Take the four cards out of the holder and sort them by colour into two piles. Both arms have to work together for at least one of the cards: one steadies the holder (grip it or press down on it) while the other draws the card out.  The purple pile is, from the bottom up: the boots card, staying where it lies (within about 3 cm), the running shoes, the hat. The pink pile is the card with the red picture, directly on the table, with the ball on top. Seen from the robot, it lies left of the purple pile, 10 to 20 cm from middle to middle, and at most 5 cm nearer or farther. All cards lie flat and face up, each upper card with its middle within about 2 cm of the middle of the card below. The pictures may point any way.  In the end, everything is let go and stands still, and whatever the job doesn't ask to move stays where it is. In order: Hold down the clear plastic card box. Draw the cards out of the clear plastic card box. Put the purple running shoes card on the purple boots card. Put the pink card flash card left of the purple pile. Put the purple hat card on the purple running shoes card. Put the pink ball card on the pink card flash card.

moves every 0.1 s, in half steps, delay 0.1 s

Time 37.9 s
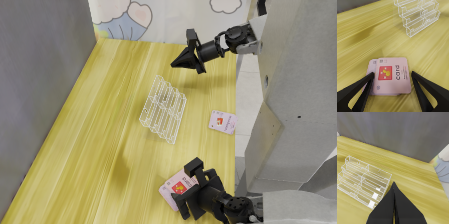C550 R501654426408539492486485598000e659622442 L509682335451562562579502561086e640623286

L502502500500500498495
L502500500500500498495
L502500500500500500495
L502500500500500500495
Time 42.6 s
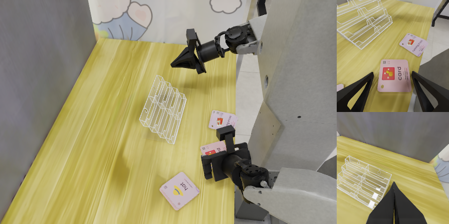C550 R501654426408539492486485598000e659622442 L532679359475561575595499533089e641617274

L462482449498478500500e509490496
L461496443498478500500
L472498459498484500500
L471500463500482500500
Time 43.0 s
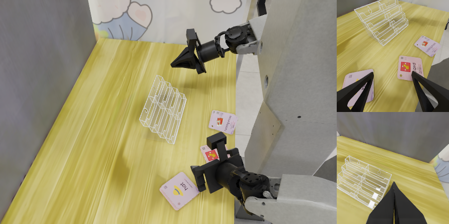C550 R501654426408539492486485598000e659622442 L523674348463562569589502546089e643616274

L469500463500480500500
L461502453498480500500
L470504461498484500500
L484504480500490498500
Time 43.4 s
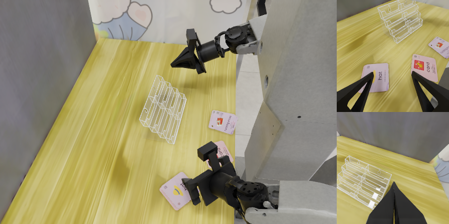C550 R501654426408539492486485598000e659622442 L516673340454562564582503557089e644616277

L486508487
L485512486
L481512484500496500500
L483510484
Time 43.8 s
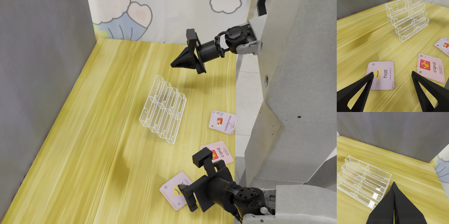C550 R501654426408539492486485598000e659622442 L513675337452562562580502560089e643618278

L488508489
L490508490
L488506489
L488508489500498500500
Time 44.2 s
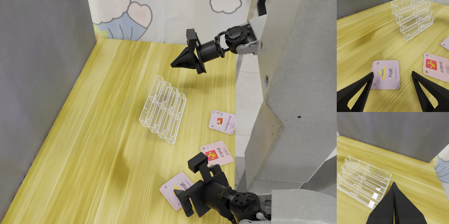C550 R501654426408539492486485598000e659622442 L511676335451562562579502561089e641619278

L491508492
L497504495
hold
hold
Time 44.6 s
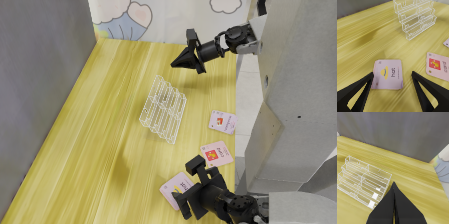C550 R501654426408539492486485598000e659622442 L510677334451562561579502561089e640620278

hold
L490512498
L484520499
L482520498500502498500
L485514501
L489512502
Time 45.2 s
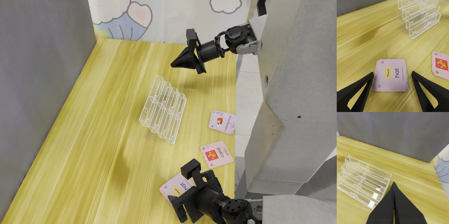C550 R501654426408539492486485598000e659622442 L507680333451562561579502561089e638622278

L496514499
L502516500
L502518500
L502514502
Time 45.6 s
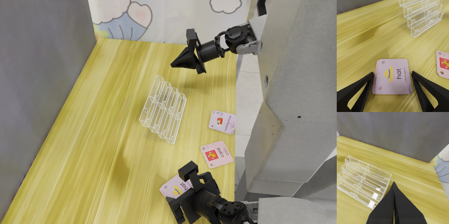C550 R501654426408539492486485598000e659622442 L506683333451562562579501561089e636623278

L500508502
L502504500
L502504500
L502504500
L502504500
L502504500
L502504500
hold
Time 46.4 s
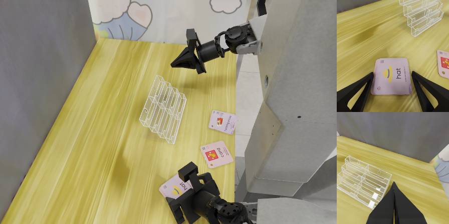C550 R501654426408539492486485598000e659622442 L506683333451561562579501561089e636623278

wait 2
L502502500500500500495
L502502500500500500495
L502502500500500500495
L502500500500502498495
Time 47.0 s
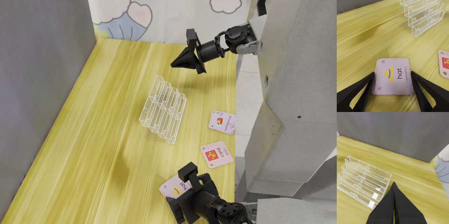C550 R501654426408539492486485598000e659622442 L505683333451561562579502561084e636623278

L502500500500502500495
L502500500500500500495
L500500500500500500495
L500500500500500500495
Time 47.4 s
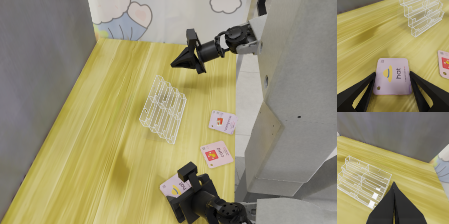C550 R501654426408539492486485598000e659622442 L505683333451561562579502561078e636623278

L500500500500500500495
L500500500500500500508
hold
hold
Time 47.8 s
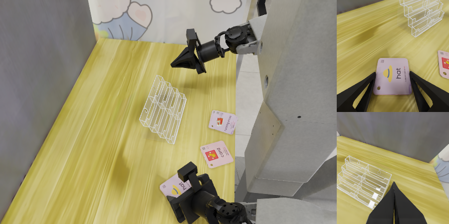C550 R501654426408539492486485598000e659622442 L505683333451561562579502561078e636623278

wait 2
L509478514500506500500
L518454529500512500500
L530456549500520500500
L533472558500526502500
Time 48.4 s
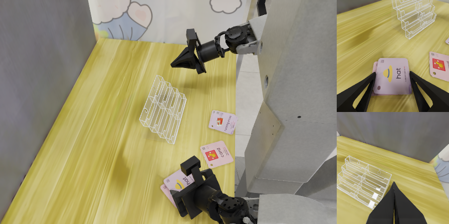C550 R501654426408539492486485598000e659622442 L509679337456562565583501556078e636622277

L533488556500526502500
L527486555500524502500
L523480556501524504500
L521480556501524504500
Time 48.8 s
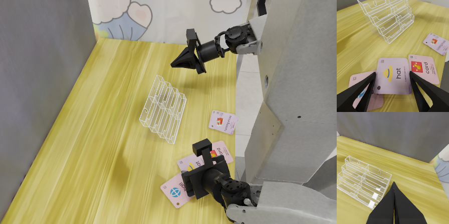C550 R501654426408539492486485598000e659622442 L518678349469563572591499540078e634621272

L525484556501526504500
L524484558501526504500
L523484556501524504500
L521484556501524504500
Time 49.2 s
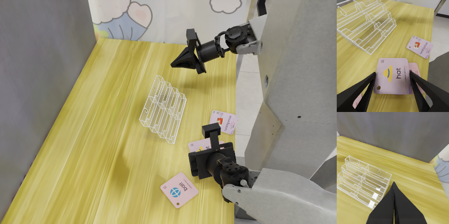C550 R501654426408539492486485598000e659622442 L525677362483562576597498523078e629623270

L524486558502526502500
L521486556502524502500
L519488555501524504500
L523492556499524504500
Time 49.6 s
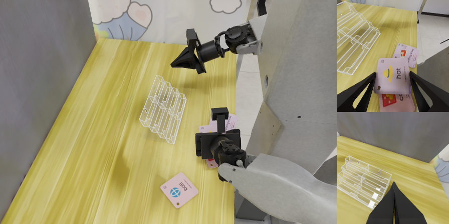C550 R501654426408539492486485598000e659622442 L533676374497561579600498505078e622626269

L521494554502524502500
L518494551502522502500
L511498543501518504500
L506496538501514504500
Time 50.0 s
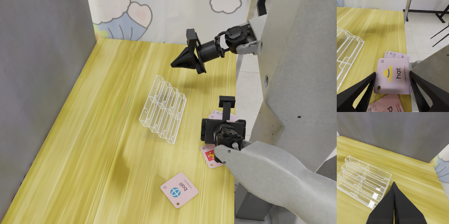C550 R501654426408539492486485598000e659622442 L540676384511562578599498488078e616630271

L507494534502512502500
L501494525502508502500
L493502513
L492510507502502502500
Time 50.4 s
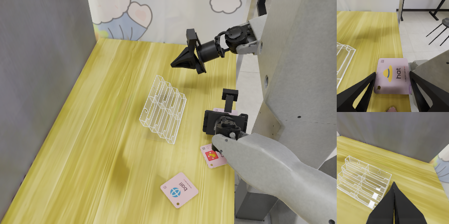C550 R501654426408539492486485598000e659622442 L543677390517562577598498480078e612633273

L495512505
L494508507
L494506507503502503500
L494508507
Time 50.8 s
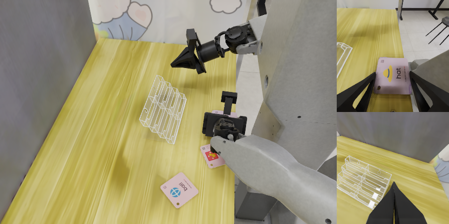C550 R501654426408539492486485598000e659622442 L544680390519562576598497478078e611633274

L492508507
L491500504
L493494505
L491494502
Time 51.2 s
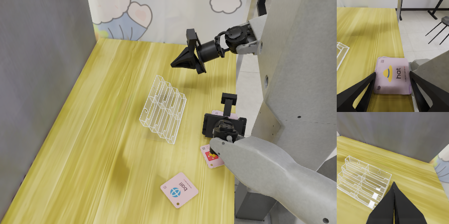C550 R501654426408539492486485598000e659622442 L544682391519562576597497478078e611634275

L493494503
L491494502
L491494502
L493496503
L496496501
hold
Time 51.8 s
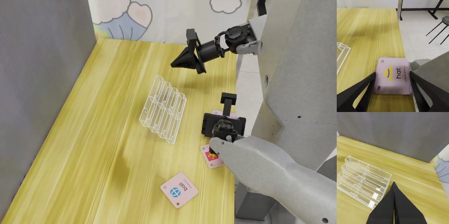C550 R501654426408539492486485598000e659622442 L543682391519561577597498478078e611634275

hold
L500498500500500500514
L500496500500500500512
L492474488500494500508
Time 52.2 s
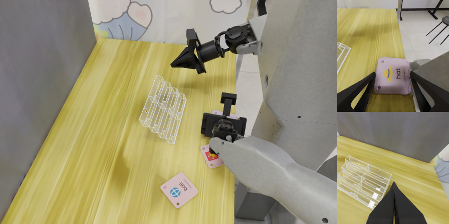C550 R501654426408539492486485598000e659622442 L543682391519561577597498478088e611633274

L485456474500488502500
L474464451500480502500
L479490436498476498500
L486506440497478497500
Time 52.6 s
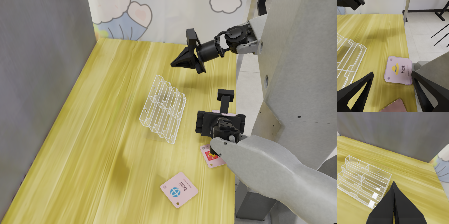C550 R501654426408539492486485598000e659622442 L537674386508561579599502488089e614631272

L487504444498476498500
L482496443500474498500
L483500445498476498500
L483502445498478498500
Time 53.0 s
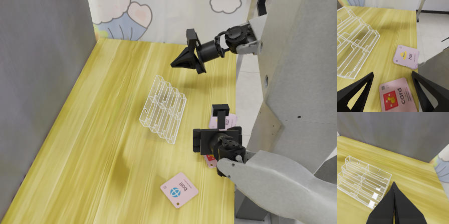C550 R501654426408539492486485598000e659622442 L530675371492562578600502509089e623626269

L482500443500476498500
L481500447500476498500
L483502447500476498500
L479500446502474498500
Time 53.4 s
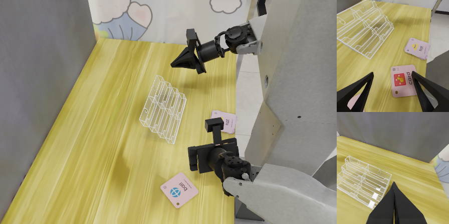C550 R501654426408539492486485598000e659622442 L525675361481562576597502523089e629622268

L480502449500476498500
L480502449500476500500
L477500446500474498500
L480502449500478498500
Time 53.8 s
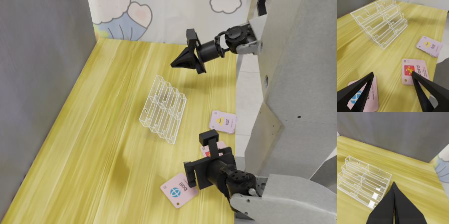C550 R501654426408539492486485598000e659622442 L519674350467562571592502540089e635620271

L478504450500478498500
L479506453500478498500
L483508455500480498500
L489508467500486498500
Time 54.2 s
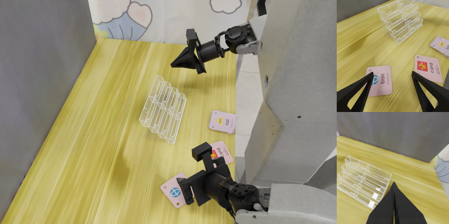C550 R501654426408539492486485598000e659622442 L513674340456561566584503553089e639619274

L489510477500492498500
L487512483
L487514483500496498500
L487510485
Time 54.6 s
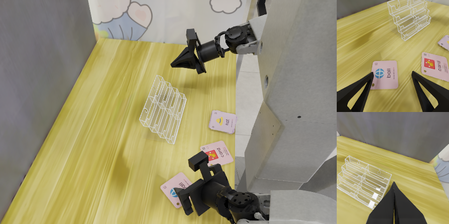C550 R501654426408539492486485598000e659622442 L511676335453562563581502558089e640619276

L488506489
L490506490
L490506490500498500500
L490508490
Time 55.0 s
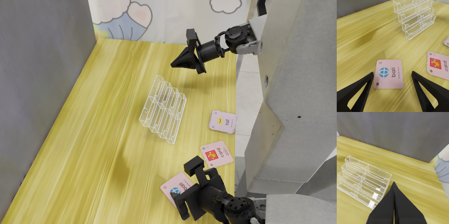C550 R501654426408539492486485598000e659622442 L509677333452562562580502559089e638620276

L495506493
L497502495
hold
hold
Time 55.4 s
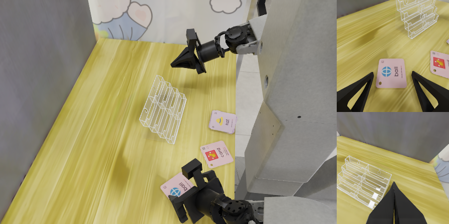C550 R501654426408539492486485598000e659622442 L508678332452562562580502560089e638621276

hold
L495510503
L489518504
L487518503
L489514506
L493508505
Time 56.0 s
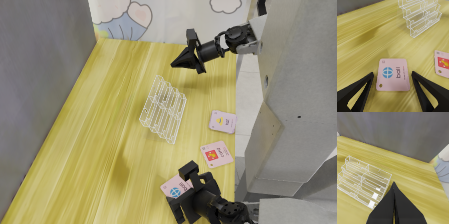C550 R501654426408539492486485598000e659622442 L506681332452562562580502560089e636622276

L497512503
L500514500
L502518500
L500512500
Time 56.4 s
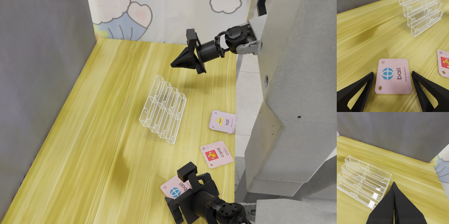C550 R501654426408539492486485598000e659622442 L505683333452562563580502560089e635623277

L500506502
L502506500
L502506500
L502506500
L502506500
L502504500
L502504500
L502504500
L502504500
L502504500
L502504500
L502504500
L502504500
L502504500498502500495
L502504500498502500495
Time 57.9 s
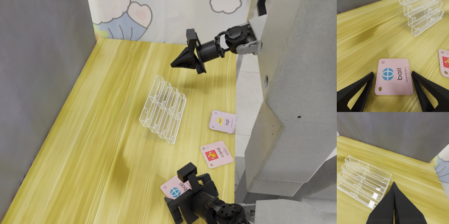C550 R501654426408539492486485598000e659622442 L505683333452561563580502560088e635623277

L502504500500502500495
L502504500500500498495
L502504498500500498495
L504502499500500498495
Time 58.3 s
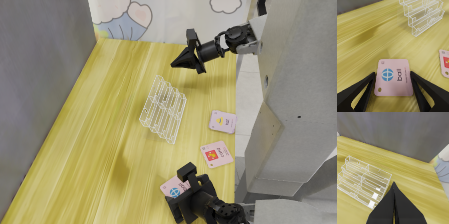C550 R501654426408539492486485598000e659622442 L505683333451561563580503560081e634623277

L504502499500500498495
L502502500500500500495
L502500500500500500495
L504500501500500500495
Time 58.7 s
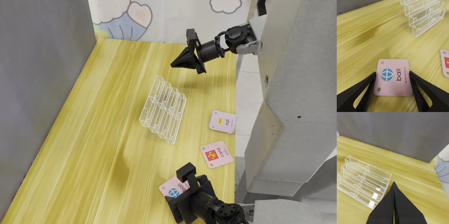C550 R501654426408539492486485598000e659622442 L504683333451561562580503560077e634624277

L502502500500500500496
L502500500500500500508
hold
hold
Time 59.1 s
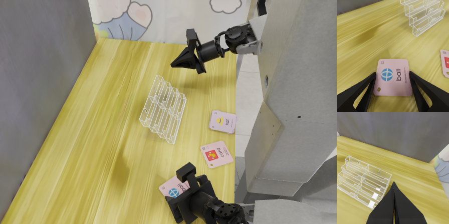C550 R501654426408539492486485598000e659622442 L504683333451561562580503560077e634623277

hold
L514476513500504498500
L528452524500508498500
L540454541500514500500
L539466545501516504500
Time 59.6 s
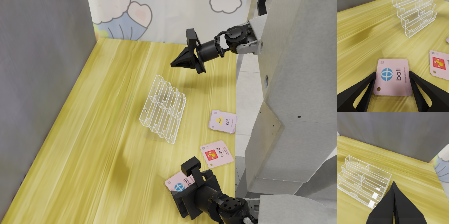C550 R501654426408539492486485598000e659622442 L510679338456562565583501556077e637621276

L545478548502518502500
L525482528502510502500
L524480532501510504500
L530482539501514504500
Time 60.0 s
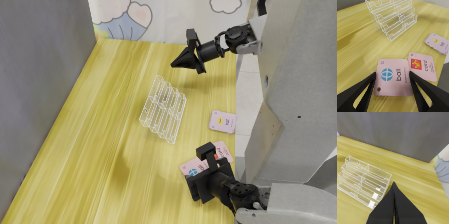C550 R501654426408539492486485598000e659622442 L519678345463563569588499548077e639618273

L542478554503518505500
L526482532502512502500
L519488527501510504500
L518490529501510504500
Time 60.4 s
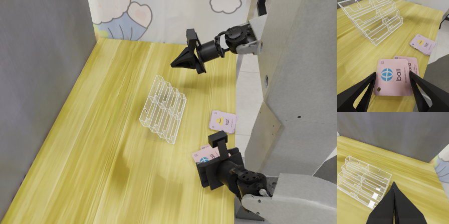C550 R501654426408539492486485598000e659622442 L528677353471563572592498538077e640616272

L523490534501510504500
L515488528501508504500e488496479
L506488518501506504500e485498476
L497498505501504504500
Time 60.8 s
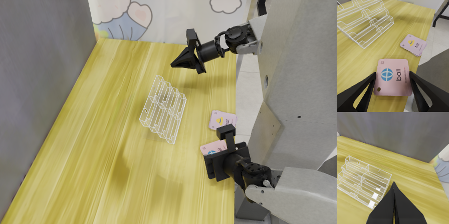C550 R501654426408539492486485598000e659622442 L534678359476563574595497532077e640616270

L487502501
L485506503
L487504503
L487502505503500505500e481506486
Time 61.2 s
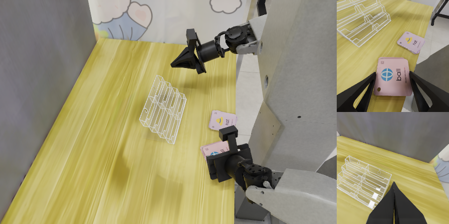C550 R501654426408539492486485598000e659622442 L536681360478563574595497531077e639615268

L485502505e479506483
L485502501
L480498496
L484494499
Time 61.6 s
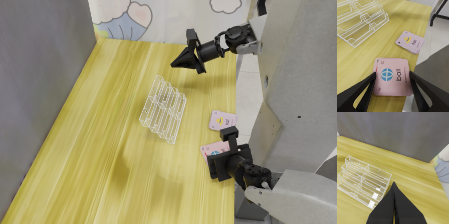C550 R501654426408539492486485598000e659622442 L537682361478562576595497530077e637616267

L484494499
L482494496
L482494496
L484494497
L488494497
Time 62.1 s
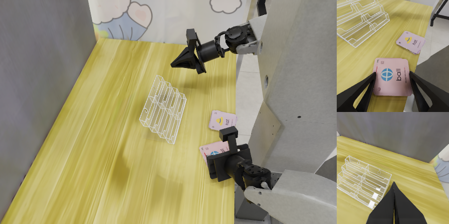C550 R501654426408539492486485598000e659622442 L536682361477562575595498530077e637616267

L492496498
L496496501
L498496502
hold
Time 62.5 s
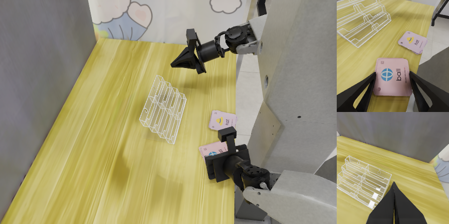C550 R501654426408539492486485598000e659622442 L535682361477562575595499531077e637616267

hold
L500496500500502500514
L500496500500502500513
L498470498500500500509
L501446496
